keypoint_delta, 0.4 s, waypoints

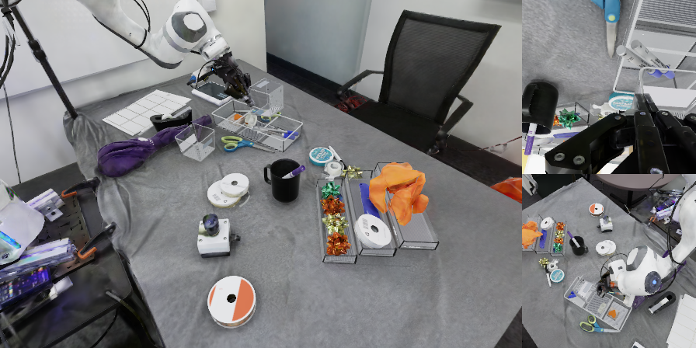R -59 468 859, 52 79 -32, 49 4 87, 3. Camera 621, -3 68 73, 100 5 0

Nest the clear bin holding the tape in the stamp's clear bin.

R474462432404550577399547569
